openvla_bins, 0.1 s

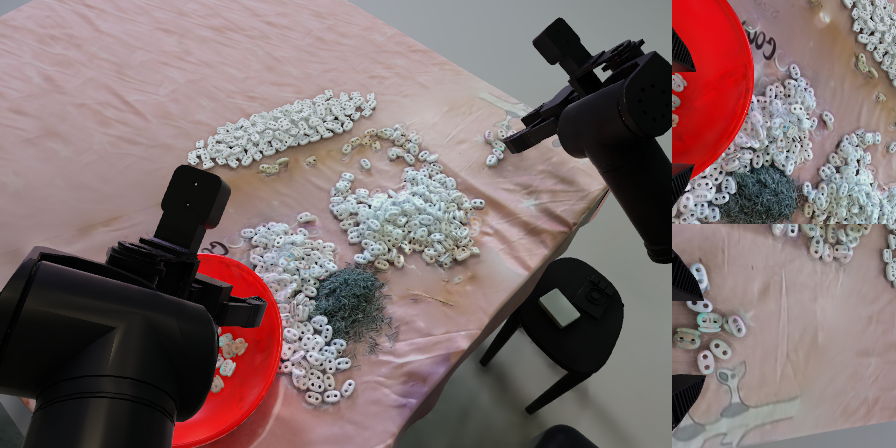R 315 -155 898, -37 18 91, 66 -64 39, 58. L -132 89 637, 16 12 98, 93 31 -19, 70. Camera 722, -1 -53 -85

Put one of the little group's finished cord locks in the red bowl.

128 128 128 128 128 128 156 121 137 123 129 127 126 189
